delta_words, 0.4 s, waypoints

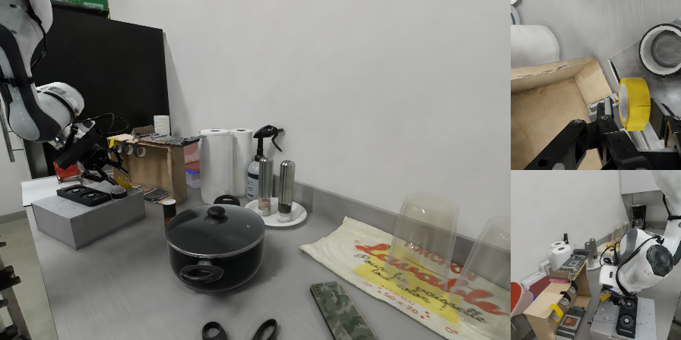R -445 298 803, 55 77 33, -66 64 -40, 35. Camera 441, 1 30 95, 100 -3 0

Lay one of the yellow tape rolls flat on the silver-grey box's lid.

R left 8 up 10 near 4 tipaway 0 open 5
